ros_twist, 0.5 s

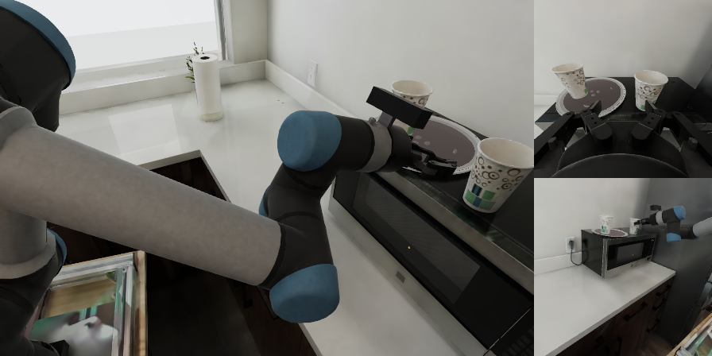R 788 22 399, 92 17 -35, 18 -98 1, 85. Camera 386 -333 705, 22 75 -62, 96 -29 0

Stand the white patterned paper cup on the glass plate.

twist: {linear: {x: 0.033, y: -0.057, z: -0.033}, angular: {x: 0.01, y: -0.07, z: 0.00}}
gripper: {position: 0.085}
